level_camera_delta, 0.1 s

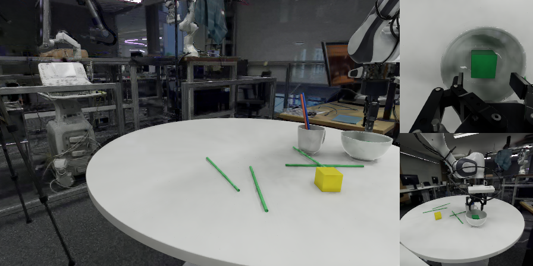R 578 210 838, 1 100 0, -47 0 -88, 74. Camera 319, 0 26 96, 100 0 0

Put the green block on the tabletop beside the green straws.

R499511498500500500499
